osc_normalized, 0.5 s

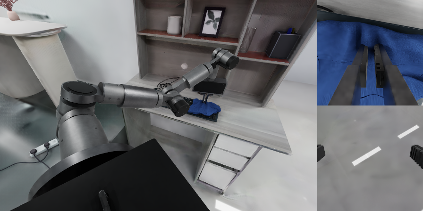R 662 -402 -149, 76 -2 -65, -2 -100 1, 92. L 696 444 43, 15 10 -98, 68 -73 2, 7. Base. Head 57 39. Camera 115 49 540, 43 65 -63, 84 -54 1

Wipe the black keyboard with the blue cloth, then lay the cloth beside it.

[0.000, 0.000, 0.000, 0.000, 0.000, 0.000, -1.00, -0.071, 0.078, 0.000, -0.012, -0.009, -0.018, 0.95, 0.000, 0.000, -0.003, 0.000, 0.000]
